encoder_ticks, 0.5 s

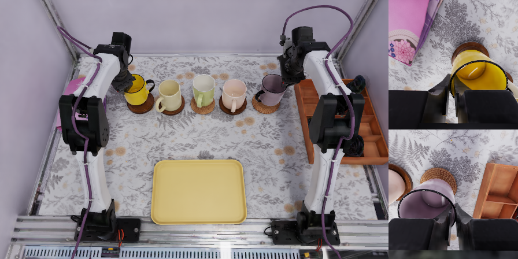R joints 1 127 115 -52 -3 -6, 506 -287 114, 44 6 -89, 13 -99 0, 6. L joints -4 122 110 -58 -18 -41, 471 303 117, 34 30 -89, 65 -76 -1, 6. Camera -187 14 954, 51 3 -86, 2 -100 -2
2058,3491,3356,1454,2019,1984,6,2007,3438,3295,1389,1846,1579,6

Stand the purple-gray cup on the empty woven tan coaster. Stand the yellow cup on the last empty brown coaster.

2059,3514,3324,1512,2018,1981,0,1999,3460,3256,1443,1845,1571,0
